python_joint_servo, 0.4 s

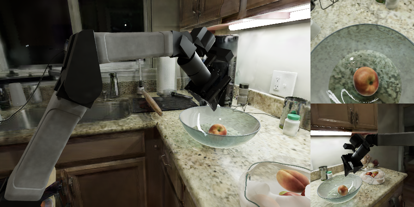R joints 5 124 127 -45 -1 11, 558 57 179, 73 8 -67, -4 -99 -16, 74. Camera 138 -343 366, 46 83 -31, 87 -49 -2
arm.servo_j([0.080, 2.168, 2.210, -0.785, -0.021, 0.194])
arm.gripper.move(0.074)

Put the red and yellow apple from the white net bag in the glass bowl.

arm.servo_j([0.077, 2.149, 2.193, -0.799, -0.019, 0.187])
